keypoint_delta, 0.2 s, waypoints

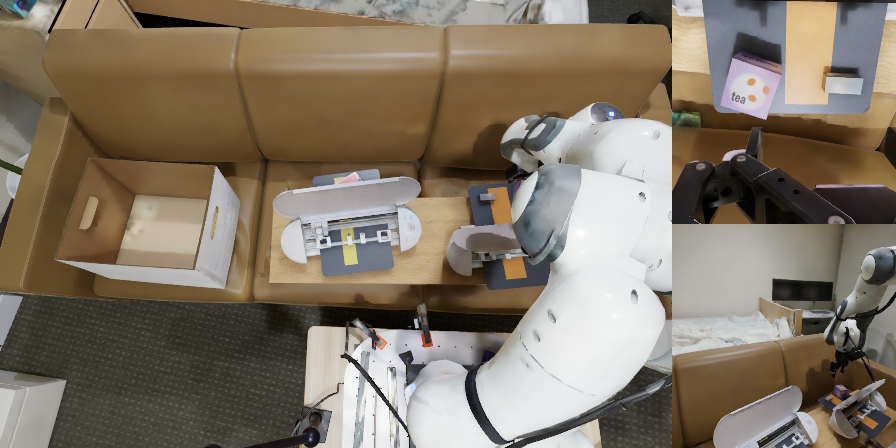R 488 980 392, -1 100 3, -99 -1 -10, 88. Camera 1242, -4 96 26, 100 4 0

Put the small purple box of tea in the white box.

R501509515503499490503501493
